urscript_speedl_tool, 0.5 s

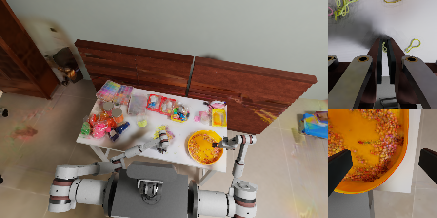R 415 1196 463, 1 97 23, 99 2 -12, 78. L 19 1318 475, 1 100 0, 97 -1 -26, 6. Camera 1333, 2 84 54, 100 -3 0

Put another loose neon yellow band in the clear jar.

speedl(in_tool([0.000, 0.000, 0.000, 0.00, 0.00, 0.00]), a=5) # right
rq_move(0) # right
speedl(in_tool([0.042, -0.044, -0.068, 0.00, 0.00, 0.01]), a=5) # left
rq_move(255) # left
